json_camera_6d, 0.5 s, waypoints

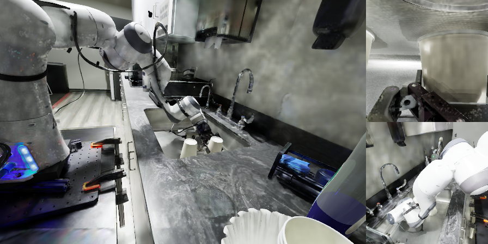R 162 148 732, 34 76 -55, 89 -7 46, 76. Camera 299, 11 -92 -39
{"arm": {"position": [0.162, 0.148, 0.732], "rotation": [-0.310, 0.642, 0.702, 0.887, -0.071, 0.456], "gripper": 0.076}}

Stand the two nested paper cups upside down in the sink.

{"arm": {"position": [0.158, 0.153, 0.733], "rotation": [-0.281, 0.676, 0.682, 0.889, -0.085, 0.451], "gripper": 0.075}}
